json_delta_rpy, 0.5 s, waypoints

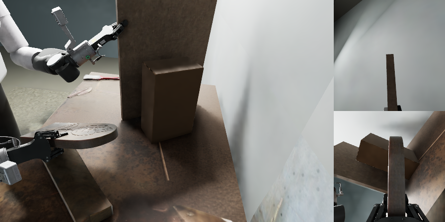R 291 -284 149, 93 37 -2, 12 -35 -93, 27. L 501 -9 422, 82 20 53, 24 -97 0, 17. Camera 425 -820 608, 26 78 -56, 96 -26 8

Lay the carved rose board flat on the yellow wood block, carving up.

{"right": {"position": {"x": -31.5, "y": -38.6, "z": -28.5}, "rotation": {"roll": 11.9, "pitch": 3.8, "yaw": 0.4}, "grip": 0.00}, "left": {"position": {"x": 12.9, "y": -54.6, "z": -5.1}, "rotation": {"roll": 7.7, "pitch": 2.2, "yaw": -0.2}, "grip": 0.00}}
